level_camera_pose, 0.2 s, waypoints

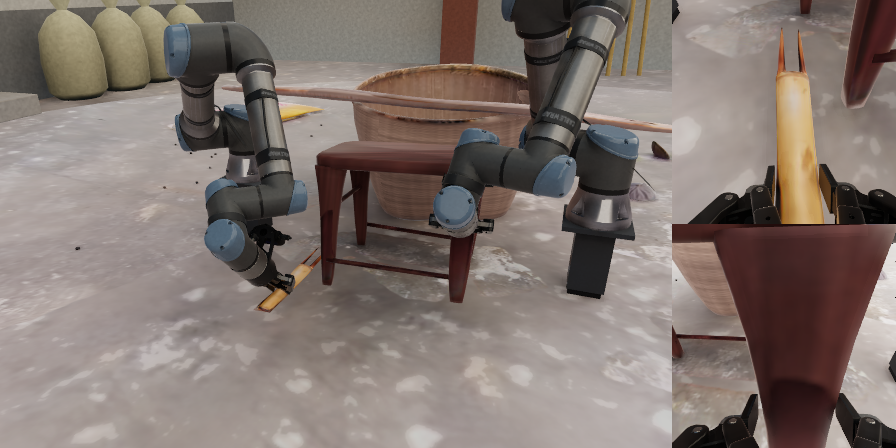R 293 519 1135, 28 51 81, 95 0 -33, 70. L -157 673 1133, 27 75 61, 92 -1 -39, 43. Camera 748, -1 40 91, 100 3 0
R573630534528551581595500467070 L461668533527575561592499461043

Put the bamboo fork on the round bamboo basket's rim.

R573629534528551581595500468029 L456657536527575560593496463003
